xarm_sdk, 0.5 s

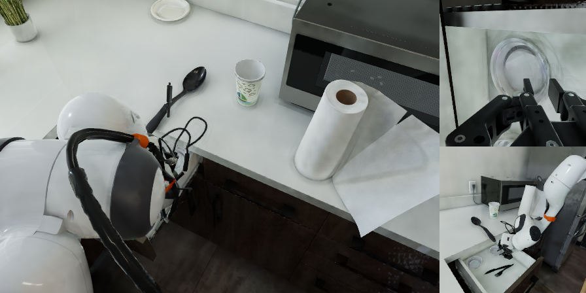R 558 301 -116, 63 4 -77, -77 -5 -63, 25. Camera 164 -146 794, 49 30 -82, 52 -85 0
arm.set_servo_cartesian([557.9, 301.3, -115.6, -140.6, -0.2, -86.5])
arm.set_gripper_position(245)

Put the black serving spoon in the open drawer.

arm.set_servo_cartesian([534.9, 299.7, -96.3, -140.5, -0.2, -86.5])
arm.set_gripper_position(246)
